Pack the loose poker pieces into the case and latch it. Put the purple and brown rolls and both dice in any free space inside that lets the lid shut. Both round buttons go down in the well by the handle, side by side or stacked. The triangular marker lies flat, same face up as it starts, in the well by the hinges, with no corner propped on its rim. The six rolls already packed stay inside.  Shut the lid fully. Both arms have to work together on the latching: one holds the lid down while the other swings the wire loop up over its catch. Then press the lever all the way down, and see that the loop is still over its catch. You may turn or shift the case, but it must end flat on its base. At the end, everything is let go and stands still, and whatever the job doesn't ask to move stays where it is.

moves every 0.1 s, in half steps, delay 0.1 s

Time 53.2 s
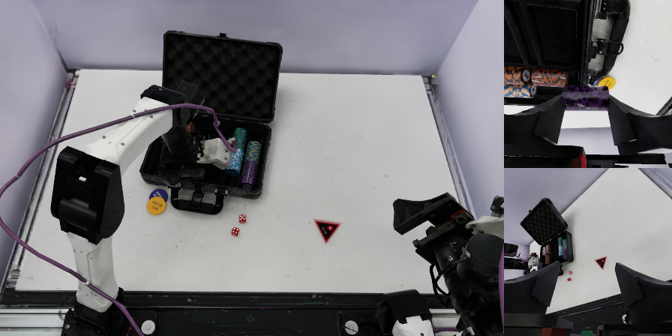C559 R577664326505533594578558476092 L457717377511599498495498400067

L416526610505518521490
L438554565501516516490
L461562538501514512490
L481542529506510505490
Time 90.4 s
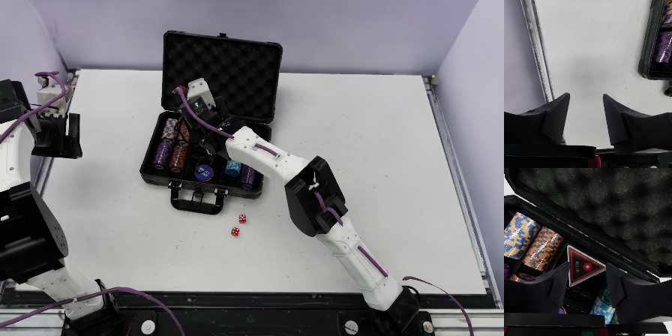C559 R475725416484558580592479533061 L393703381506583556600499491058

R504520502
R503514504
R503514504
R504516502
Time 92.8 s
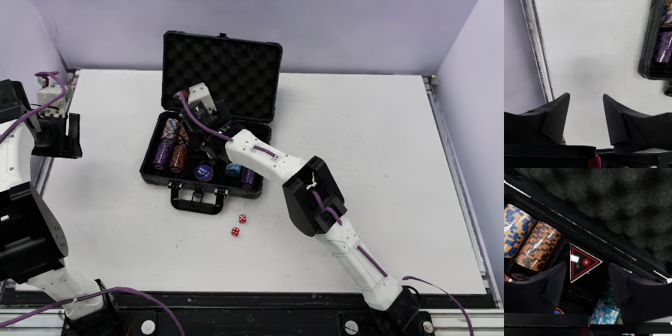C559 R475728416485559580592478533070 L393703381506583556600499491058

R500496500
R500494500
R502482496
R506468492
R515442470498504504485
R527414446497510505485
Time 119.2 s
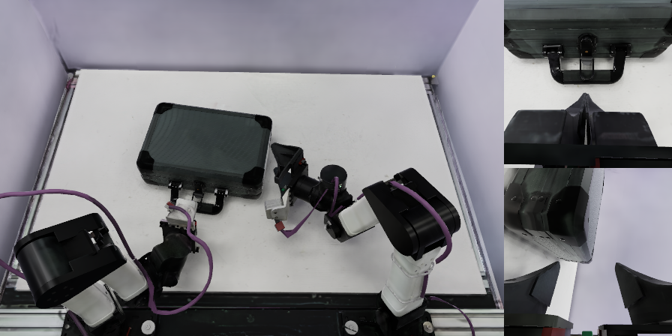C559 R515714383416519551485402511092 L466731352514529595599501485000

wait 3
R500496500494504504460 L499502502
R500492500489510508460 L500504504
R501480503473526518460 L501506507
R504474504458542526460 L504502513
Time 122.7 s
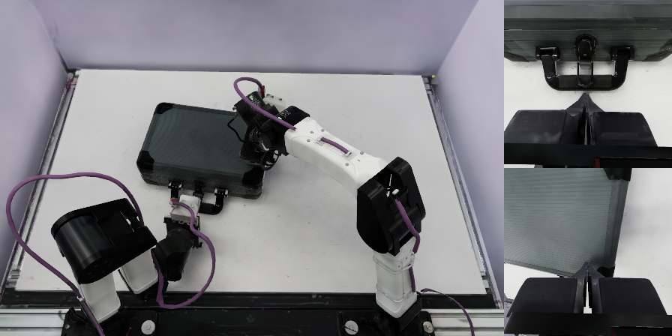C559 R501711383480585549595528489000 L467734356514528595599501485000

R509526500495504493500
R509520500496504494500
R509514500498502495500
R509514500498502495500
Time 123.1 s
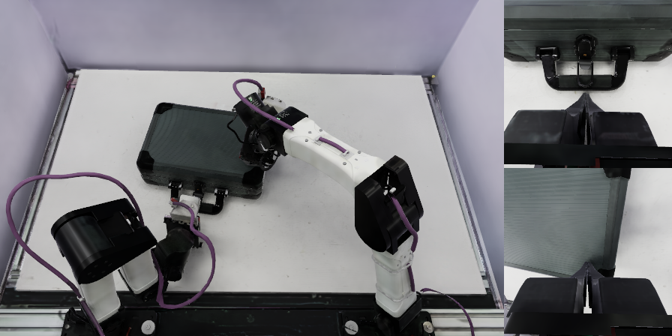C559 R501713383481586548595528488000 L467734356514528595599501485000

R509514500498502495500
R509514500498502495500
R509514500498502495500
R507514499 L498500504
R509514500 L497500505
R509514500 L499500511
R507514499 L498500517
R509514500 L500496518
R509514500 L504490520
R509514500 L505482516497502501500
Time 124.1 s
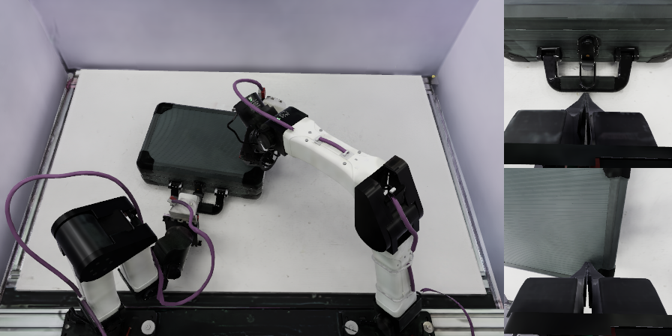C559 R501713383481586548595528488000 L466734357513529595599500486000

R507514499 L505476516
R507514499 L505468516493500501500
R509514500 L504470515489500504500
R509514500 L502478514482500504500
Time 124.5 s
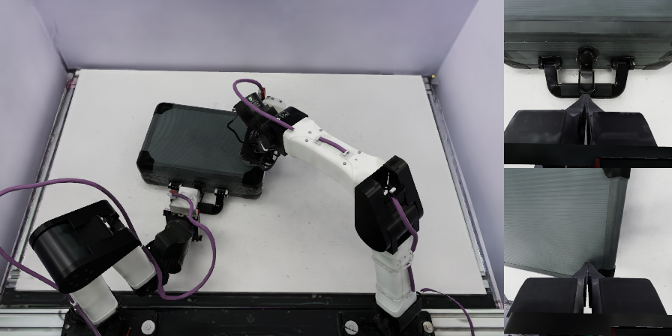C559 R501713383481586548595528488000 L467730359514529595599500485000

R507514499 L500486513479500507500
R509514500 L498494513474502507500
R509514500 L497498510471502508500
R509514500 L496496512472502506500
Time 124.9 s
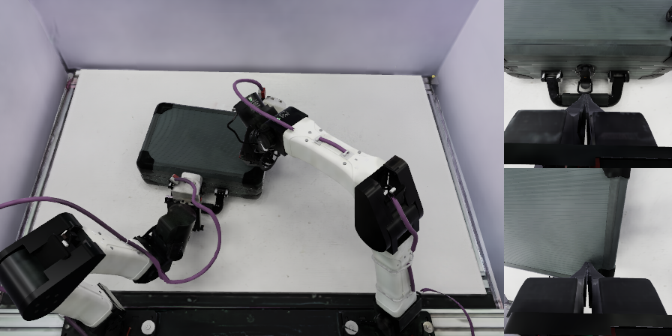C559 R501713383481586548595528488000 L468726363513536592599500486000

R509514500 L500492513473500504500
R509514500 L502490514476500504500
R509514500 L501488516477500502500
R509514500 L501486516479500501500
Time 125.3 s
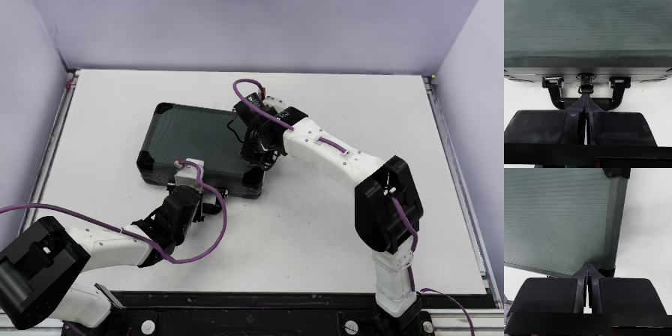C559 R501713383481586548595528488000 L468724366512546588599502485000

R507514499 L500484518480500499500
R507514499 L501480516483500498500
R509514500 L502480514485500499500
R509514500 L503482513487500500500
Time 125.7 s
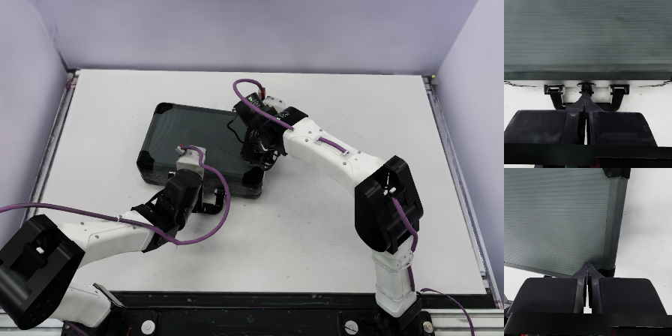C559 R501713383481586548595528488000 L468721369512553584599501485000

R509514500 L502486514489500499500
R509514500 L501492516494500499500
R507514499 L500496518
R507514499 L500496513
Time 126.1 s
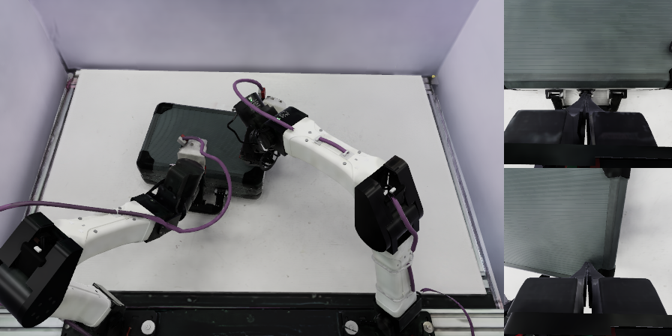C559 R501713383481586548595528488000 L469720371512556582599501485000

R509514500 L501490512
R509514500 L500492509
R509514500 L498492508
R507514499 L498492508
R507514499 L498492508
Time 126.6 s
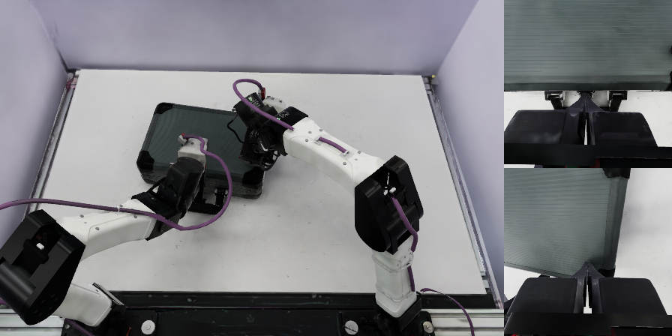C559 R501713383481586548595528488000 L469720372512557581599500485000

R509514500 L499492506
R509514500 L501494503
R509514500
R507514499
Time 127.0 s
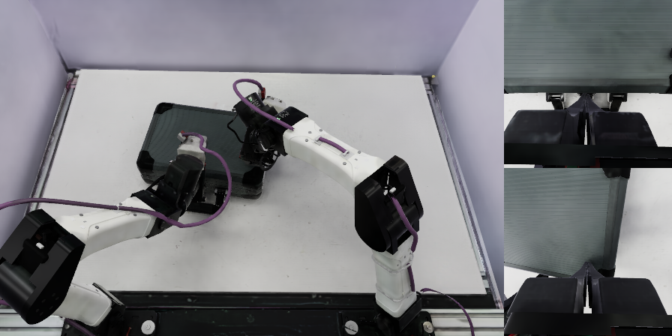C559 R501713383481586548595528488000 L469720373512557581599500485000

R507514499
R509514500 L499490497498500499500
R509514500 L499482493
R509514500 L498484481496500500540
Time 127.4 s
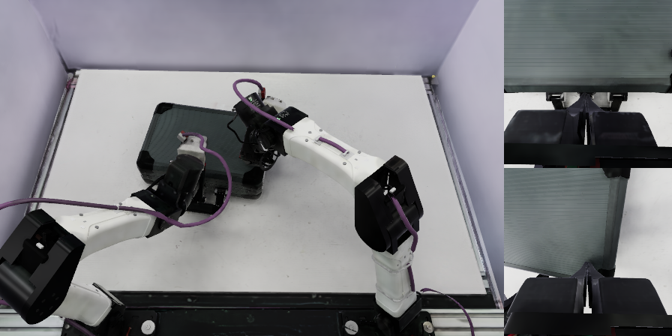C559 R501713383481586548595528488000 L469720372512558580599500485000

R507514499 L496486471496498500540
R507514499 L497504465496498500537
R509514500 L496524464496498500506
R509514500 L499544470494498499500
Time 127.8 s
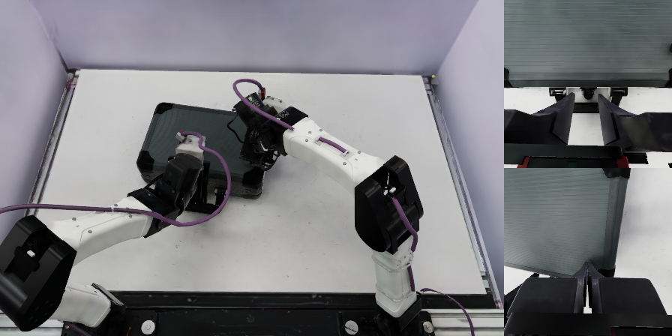C559 R501713383481586548595528488000 L468718370512560579599500485042

R507514499 L494562477493498501500
R507514499 L496562491
R509514500 L502560501496498498500
R509514500 L503546508
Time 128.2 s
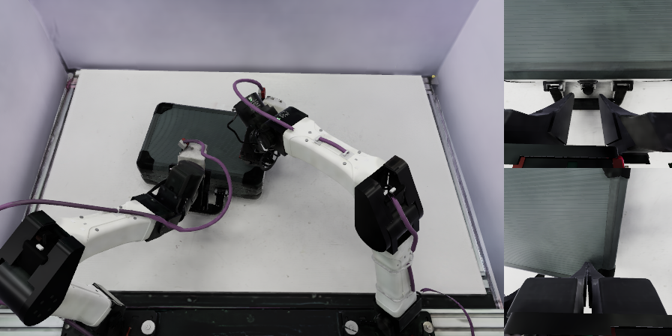C559 R501713383481586548595528488000 L468725368511563577599502485044

R509514500 L505532512
R507514499 L503522513503498495500
R507514499 L502518514504498496500
R509514500 L503512508
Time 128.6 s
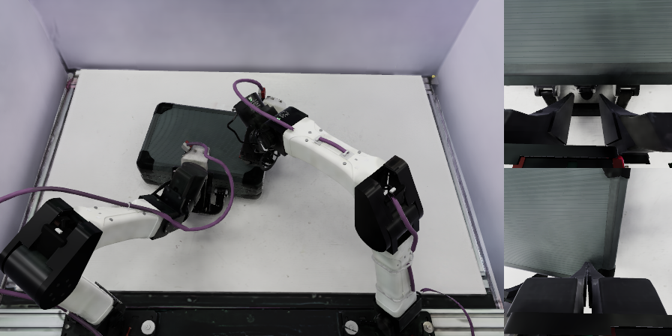C559 R501713383481586548595528488000 L468730370511564576599501485044

R509514500 L502508505
R509514500
R509514500
R507514499 L498504499
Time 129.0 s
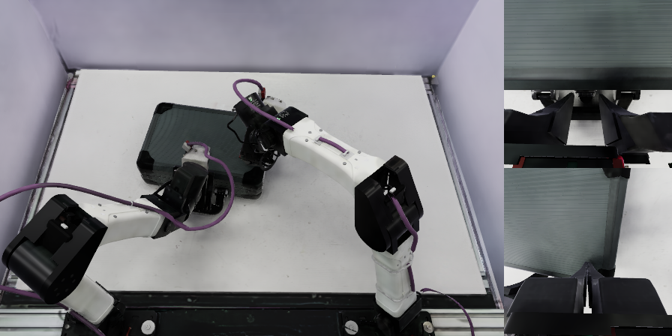C559 R501713383481586548595528488000 L469731371511563577599501485044

R509514500 L499506497
R509514500 L497506496
R507514499 L496510494
R507514499 L495510493
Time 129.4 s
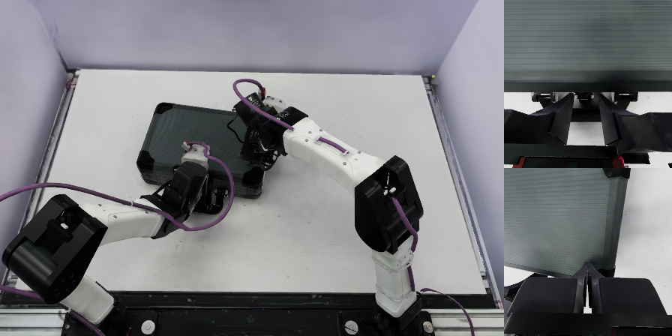C559 R501713383481586548595528488000 L469730371512562578599500485044

R509514500 L496508494
R509514500 L497502496
R507514499 L498500499
R507514499
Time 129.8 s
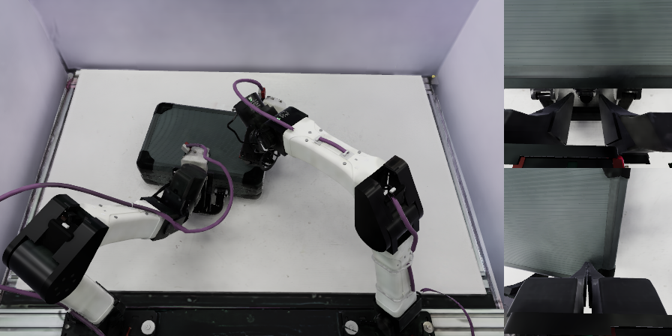C559 R501713383481586548595528488000 L468732371512563577599500485044

R509514500
R507514499 L500500500500500500480
R509514500 L500500500500500500480
R509514500 L500500500500500500486
R509514500
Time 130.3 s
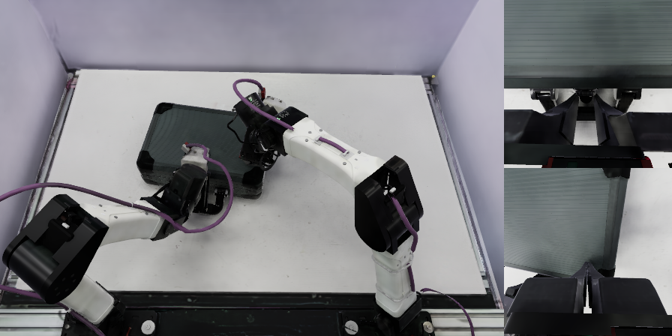C559 R501713383481586548595528488000 L469732371512563577599500485027

R507514499
R507514499
R509514500 L499502502
R509514500 L499504502503500499500
R509514500498502495500 L500506504505500498500
R509514500 L501508507510500498500
R507514499 L502508510510498498500
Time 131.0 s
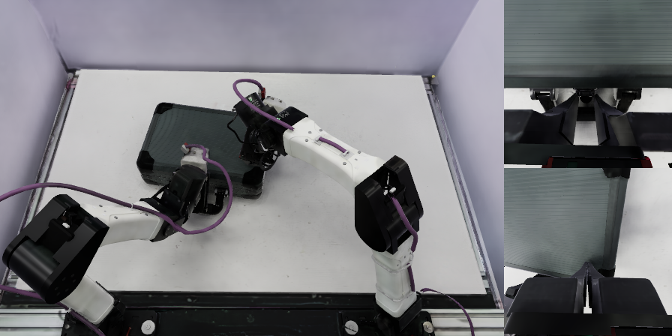C559 R501713383481586548595528488000 L469732371512561578599499485027

R507514499 L501508512512498499500
R509514500498500495500 L502506510509500500500
R509514500498500495500 L501506507508500502500
R510514498498500495500 L501506507
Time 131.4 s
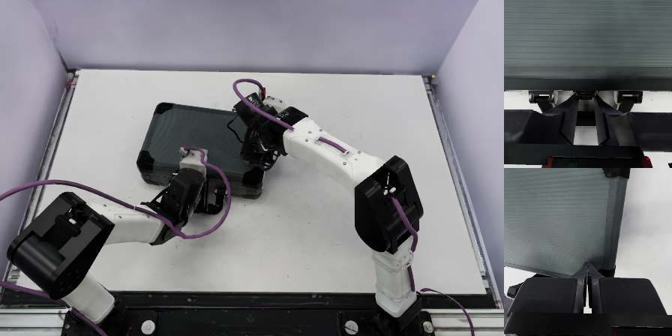C559 R501713383481586548595528487000 L469732372513557581599498486027

R507514499498500495500 L501506507
R508514497498500495500 L500506504
R508514497498500495500 L500506504
R508514497498500495500 L500506504
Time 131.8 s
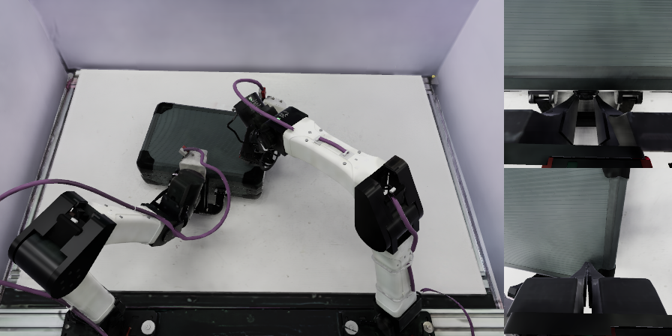C559 R501713383481586548595528487000 L469732372513556582599498486027

R508514497498500495500 L500504504
R508514497498500495500 L500504504
R508514497498500495500 L500504504
R508514497498500495500 L501504503501500503511
R508514497498500495500 L500504504501500503511
R508514497498500495500 L501504503501500503509
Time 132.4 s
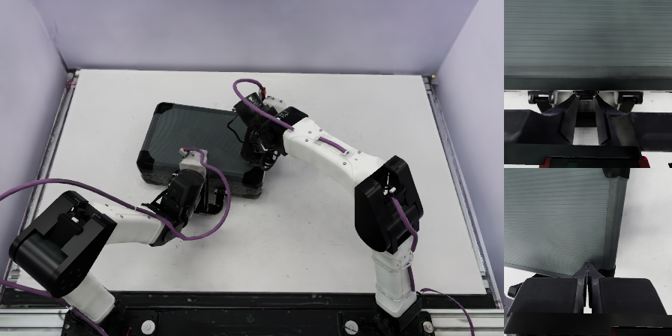C559 R501713383481586548595528487000 L469733372513556582599498486033

R508514497498500495500 L500498504
R508514497498500495500 L500494504
R508514497498500495500 L501494503
R508514497498500495500 L500492496498500504500
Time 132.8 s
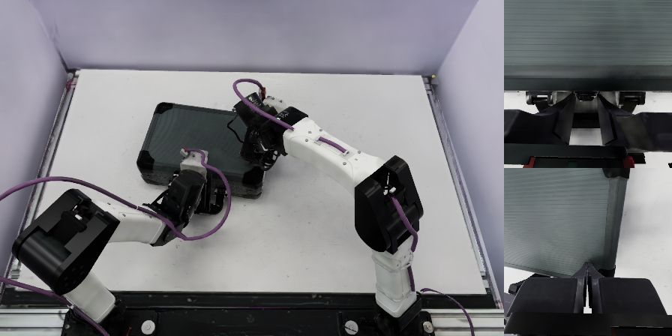C559 R501713383481586548595528487000 L469734373513556582599499486038

R508514497498500495500 L499488488494500504500
R508514497498500495500 L498480477486500502500
R508514497498500495500 L497470470481500502500
R508514497498500495500 L501464471482500500500
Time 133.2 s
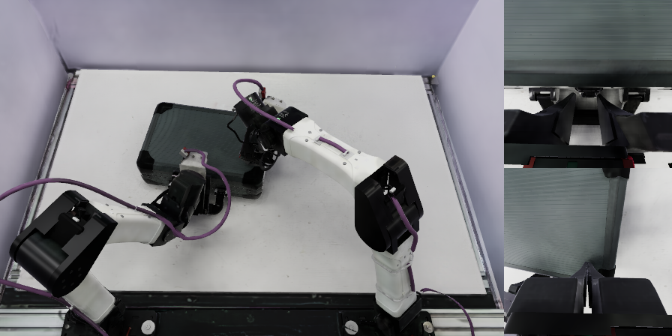C559 R501713383481586548595528487000 L467733371510560580599502486038

R508514497498500495500 L505472473483500498500
R508514497498500495500 L505488476483502498462
R508514497498500495500 L508498479486502497462
R508514497498500495500 L513494487491502496476
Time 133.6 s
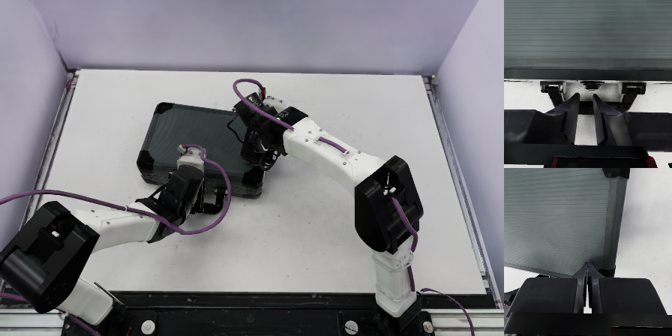C559 R501713383481586548595528487000 L466731368508564576599503487000

R508514497498500495500 L517488493495502493500
R508514497498500495500 L518484496497502492500
R508514497498500495500 L519482498497502492500
R508514497498500495500 L517488502499502493500
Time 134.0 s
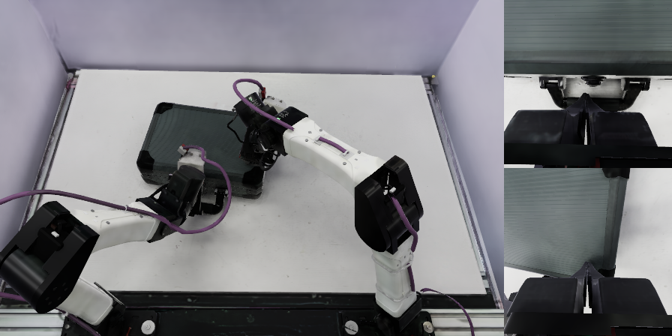C559 R501713383481586548595528487000 L466731367508566575599503487000

R508514497498500495500 L513498504498502495500
R508514497498500495500 L506512505
R508514497498500495500 L504522509496500500500
R508514497498500495500 L502524514
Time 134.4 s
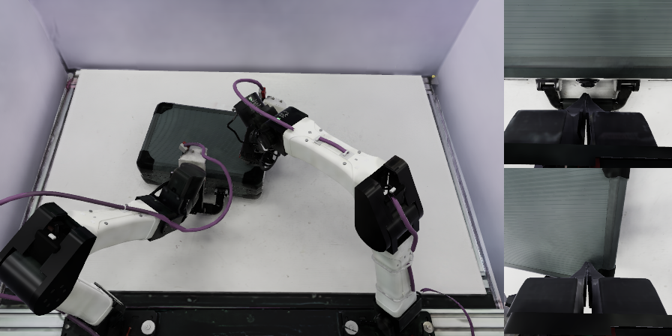C559 R501713383481586548595528487000 L468730368511566575599500486000

R508514497498500495500 L502522519
R508514497498500495500 L504514520
R508514497498500495500 L503508521
R508514497498500495500 L501506521
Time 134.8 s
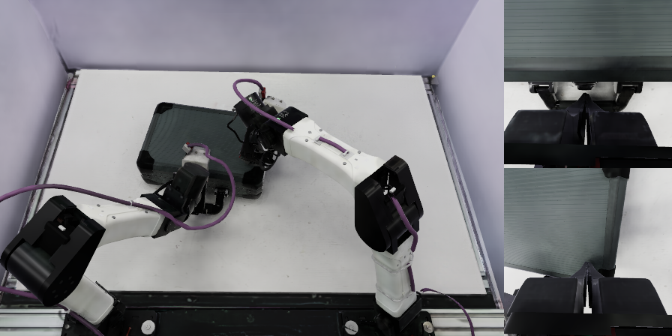C559 R501713383481586548595528487000 L468732368511568573599501485000

R508514497498500495500 L498506517
R508514497498500495500 L495506515
R508514497498500495500 L496504513
R508514497498500495500 L496504513
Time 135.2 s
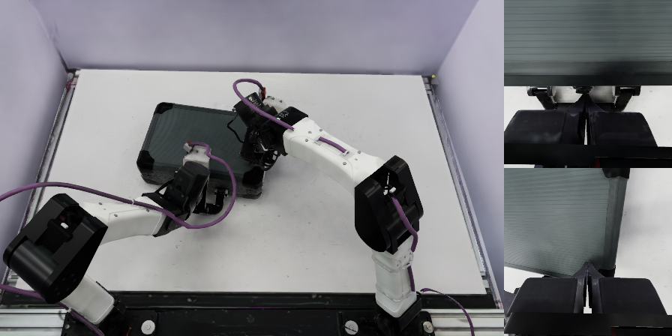C559 R501713383481586548595528487000 L469732369511567573599500485000

R508514497498500495500 L495504511
R508514497498500495500 L498502508
R508514497498500495500
R508514497498500495500
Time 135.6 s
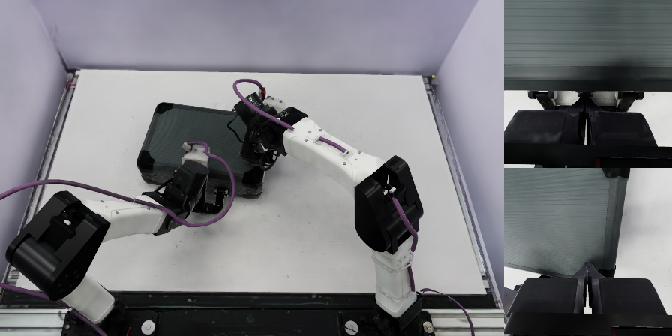C559 R501713383481586548595528487000 L468733370511567573599500486000

R508502497498500495500 L499492497
R508490497498500495500 L497486492
R514464494498500495540 L497474479505500498540
R522440491498500495540 L495460466507500499540
R551430474498500495540 L491446442519500498540
R577428458498498495532 L480450414524500501532
R585422451503498499528 L475470402523498503528
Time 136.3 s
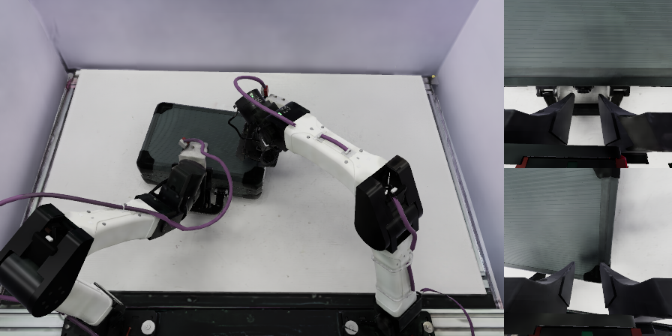C559 R504711382485588545596524484048 L469725368514560579599497484048

R584410448507494504516 L472476417523494503517
R558414460510492507500 L473484446519490503500
R537430467508490506500 L475496461513490504500
R514452476506490505500 L476508477506490505500
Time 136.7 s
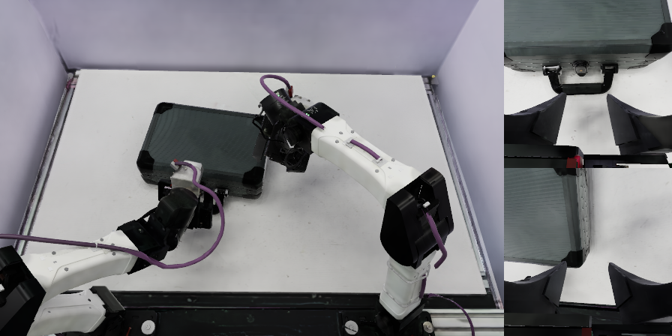C559 R518704377488588546596523482070 L469717357516548586598498482070

R504464479504490504500 L479514480502492505500
R498462481504490506500 L481516484498494504500
R496456485505490507500 L481518484498494504500
R496456487505490507500 L484518483498496504500
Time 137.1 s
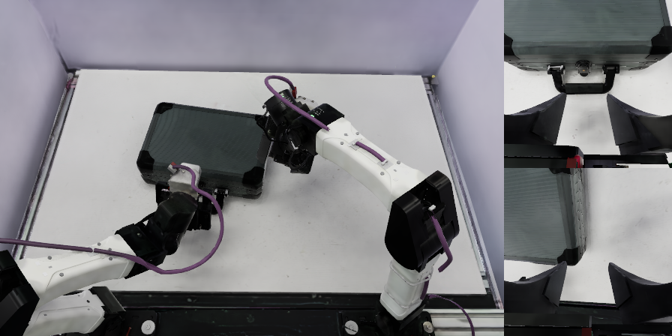C559 R519705376489589545596522482070 L468717357515547587599499484070

R496456487507490508500 L484518483497496505500
R495458488507492508500 L487516485
R496466491505494507500 L491510491
R496484496 L492510494
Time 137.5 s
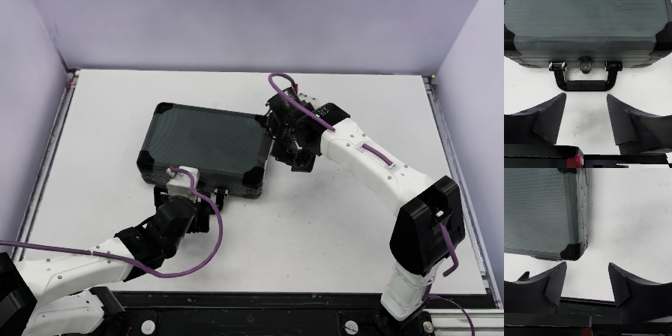C559 R519700375485587547596525485070 L467718355513547587599499485070

R496502498 L494508495
R497510501 L496506496
R498508504 L499504497
R498508504
